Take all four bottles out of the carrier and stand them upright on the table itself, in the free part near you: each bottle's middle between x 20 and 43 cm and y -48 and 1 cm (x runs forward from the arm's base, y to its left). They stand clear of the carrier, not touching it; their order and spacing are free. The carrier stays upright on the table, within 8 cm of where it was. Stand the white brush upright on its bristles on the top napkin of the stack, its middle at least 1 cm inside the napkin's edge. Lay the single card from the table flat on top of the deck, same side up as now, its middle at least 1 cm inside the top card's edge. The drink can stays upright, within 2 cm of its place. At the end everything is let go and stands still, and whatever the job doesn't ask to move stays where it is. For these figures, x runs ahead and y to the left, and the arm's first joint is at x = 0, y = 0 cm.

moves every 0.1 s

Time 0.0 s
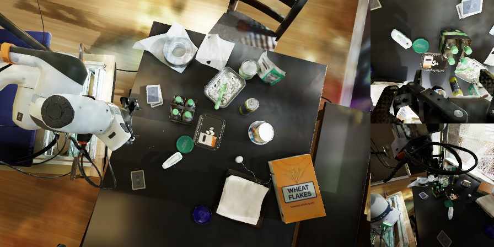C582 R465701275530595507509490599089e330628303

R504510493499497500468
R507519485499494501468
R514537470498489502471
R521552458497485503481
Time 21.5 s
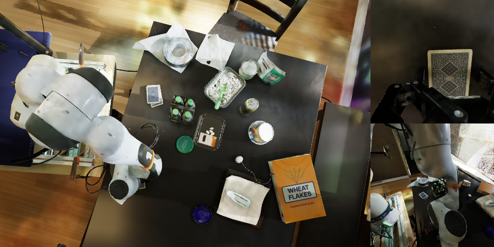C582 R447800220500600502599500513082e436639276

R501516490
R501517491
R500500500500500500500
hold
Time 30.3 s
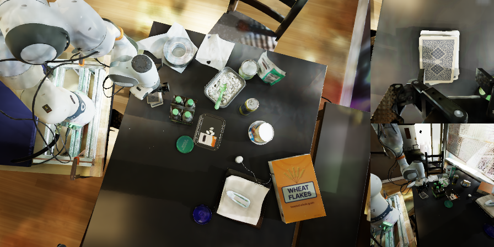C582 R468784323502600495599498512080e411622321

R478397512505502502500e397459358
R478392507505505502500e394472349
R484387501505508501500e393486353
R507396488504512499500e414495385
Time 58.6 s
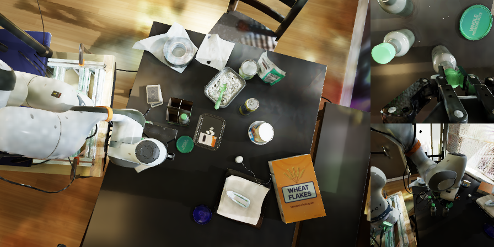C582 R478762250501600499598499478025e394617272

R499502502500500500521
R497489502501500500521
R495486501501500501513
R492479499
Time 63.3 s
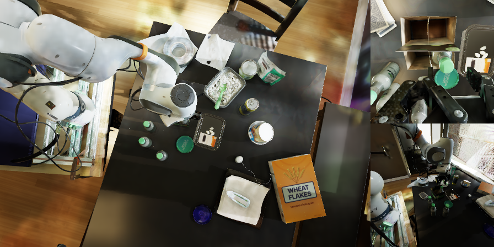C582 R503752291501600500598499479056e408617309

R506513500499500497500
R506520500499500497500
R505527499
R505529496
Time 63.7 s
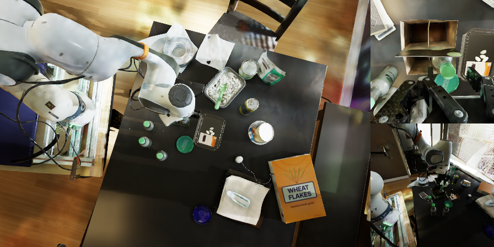C582 R503755292503600502598498480056e409618311

R505529493
R505524493
R505519493
R503514494498501500460
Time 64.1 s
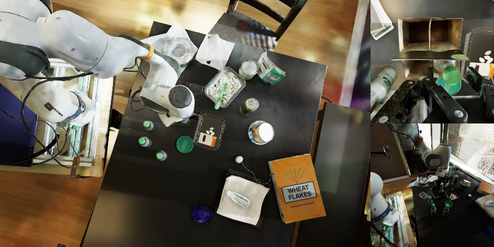C582 R502760292502600501598498480055e413620314

R501510495499501501460
R501508496499501501460
R502507496500501501460
R502507496500501501467
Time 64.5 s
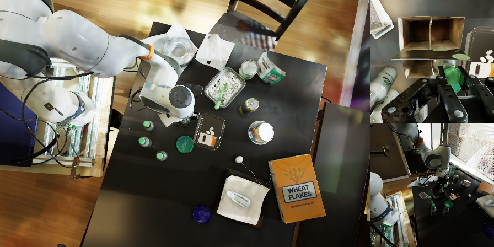C582 R502761291502600500598498480026e413620314

R502507497500501501474
R502507497500501501474
R502507497500501501474
R502507497
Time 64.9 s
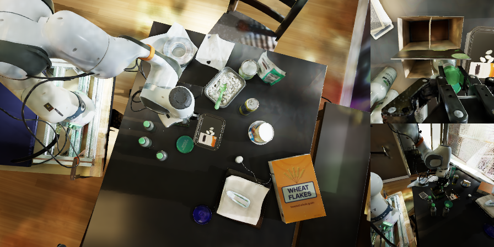C582 R502761291502600501598498480026e413620314

R501507498
R501507498
R501507498
R501507498
R500498500
R498489503
R498470503
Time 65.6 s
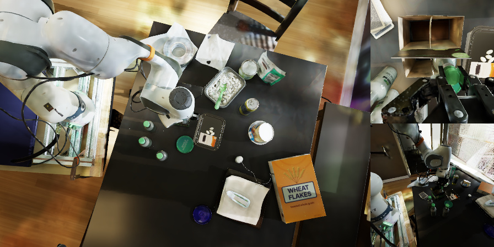C582 R502760291501600500598499480026e412620313

R499452503
R500429506
R500414508504503499490
R499406509506503498490
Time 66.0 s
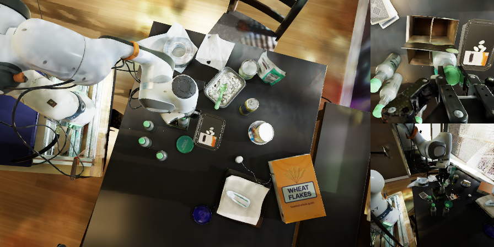C582 R502743290499600494598500481026e402615302

R498403509508503498490
R495409503507503497490e442501425
R492416498505503497490e449505445
R476436482502502497490
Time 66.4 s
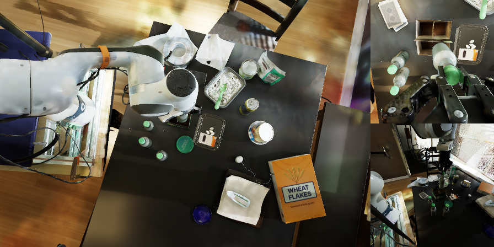C582 R500718289500600500598501480026e387614280

R461455468500502498490
R451484461499502498490
R446507461501502498490
R453538471501502497490
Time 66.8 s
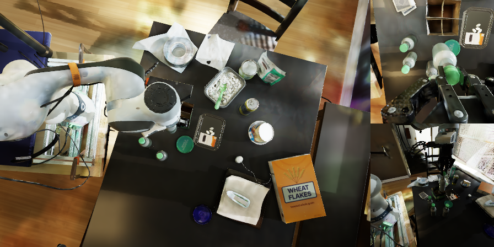C582 R487713276499600499598501479026e373617270

R461560482501501497490
R477576493501500497490e500499502
R487584499e526491515
R496583500
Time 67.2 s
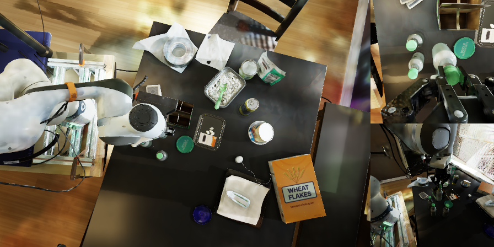C582 R478734272501600502598500478026e370619268

R502580497
R506567496497500500490
R508555497496500500490
R510538495496500499490
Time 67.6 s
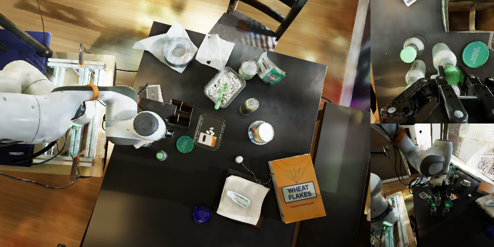C582 R477754273500600504598500478026e384615275

R510527494495500499490
R509520494496499499490e539497543
R508517495497499499490
R507511495496499498490
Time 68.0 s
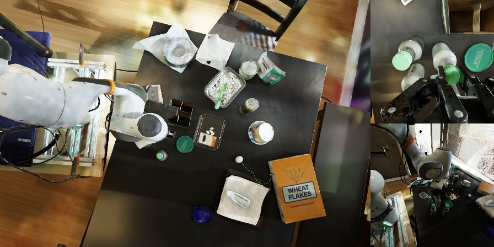C582 R478761273500600504598501478026e395614285

R506506493495499498490e517499529
R505502494495500498490
R503501496498500498490
R502501496
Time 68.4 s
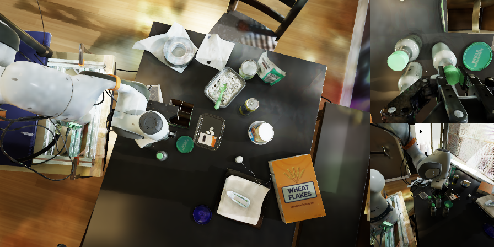C582 R479761272500600501598500479026e398614290

R502501496
R502501497
R501501499
hold
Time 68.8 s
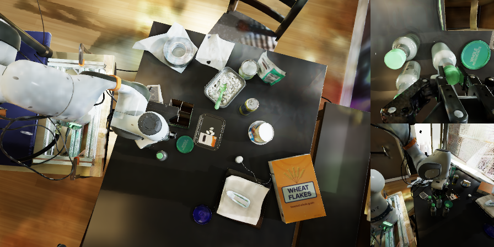C582 R479761272502600501598499479026e398614291

hold
hold
hold
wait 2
R499501500500500500531
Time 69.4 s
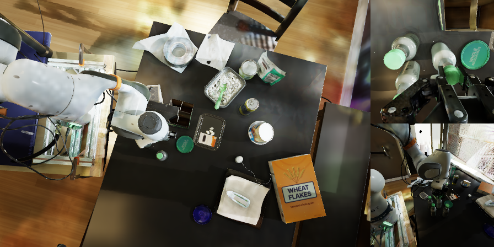C582 R479762272502600500598498479026e398614291

R499501500500500500531
R499501500499500500530
R499501500500500501522
R499484501500500501513
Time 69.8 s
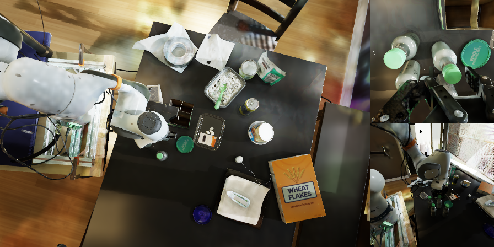C582 R479762271502600499598498479054e397614291

R500467501
R496438502e416507426
R496411503504503498500
R494404500505504495500
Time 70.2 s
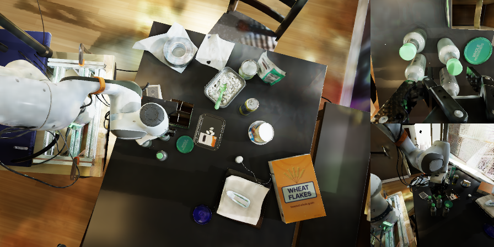C582 R477751272497600496598503482057e385614280

R488411498505504494500
R487439498503503495500
R489466499502503497500
R492485499
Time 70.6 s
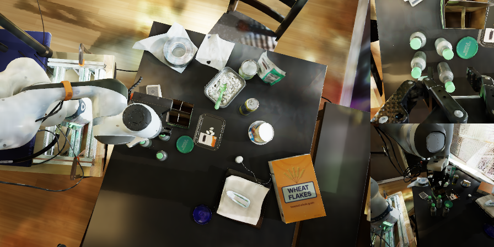C582 R475733272502600502598499480057e364619269

R494496499
R495498498497502501500e495501500
R496498497497502501500
R497497497
